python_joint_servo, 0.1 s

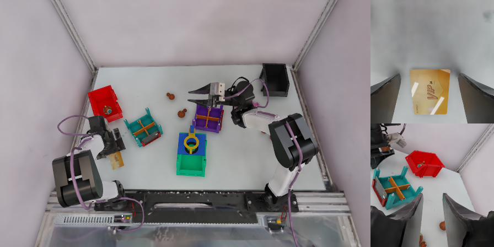R joints 24 103 56 60 -63 -14, 355 13 261, 4 99 11, 88 -9 46, 26. L joints 16 78 31 -22 -3 -7, 225 374 17, 35 15 -92, 40 -92 0, 75. Camera -174 13 968, 50 3 -87, 1 -100 -3
right.servo_j([0.421, 1.792, 0.986, 1.055, -1.095, -0.250])
right.gripper.move(0.026)
left.servo_j([0.287, 1.356, 0.544, -0.376, -0.060, -0.115])
left.gripper.move(0.075)

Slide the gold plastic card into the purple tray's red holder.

left.servo_j([0.282, 1.363, 0.539, -0.375, -0.058, -0.110])
left.gripper.move(0.072)
